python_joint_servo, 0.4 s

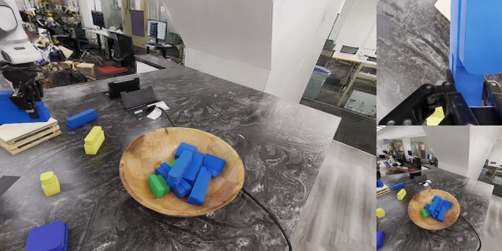R joints 9 19 31 -98 -12 115 90, 518 386 140, 2 1 -100, 73 68 2, 32. Camera 294 -272 460, 76 39 -52, 50 -86 10
arm.servo_j([0.160, 0.330, 0.549, -1.705, -0.205, 2.002, 1.574])
arm.gripper.move(0.032)

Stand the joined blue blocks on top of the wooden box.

arm.servo_j([0.269, 0.545, 0.556, -1.435, -0.305, 1.900, 1.408])
arm.gripper.move(0.000)
